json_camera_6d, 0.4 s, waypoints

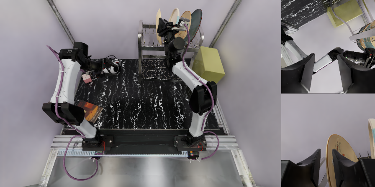R 122 -402 647, -10 -99 -6, 86 -12 50, 24. L -147 -129 670, 70 11 70, 8 -99 8, 47. Camera 853, -1 -51 -86
{"right": {"position": [0.122, -0.402, 0.647], "rotation": [0.501, 0.005, -0.865, 0.860, -0.115, 0.498], "gripper": 0.024}, "left": {"position": [-0.147, -0.129, 0.670], "rotation": [-0.707, -0.001, 0.707, 0.082, -0.993, 0.080], "gripper": 0.047}}

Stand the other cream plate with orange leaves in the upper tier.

{"right": {"position": [0.122, -0.397, 0.650], "rotation": [0.488, -0.036, -0.872, 0.867, -0.095, 0.489], "gripper": 0.026}, "left": {"position": [-0.147, -0.129, 0.670], "rotation": [-0.707, -0.001, 0.707, 0.083, -0.993, 0.082], "gripper": 0.046}}
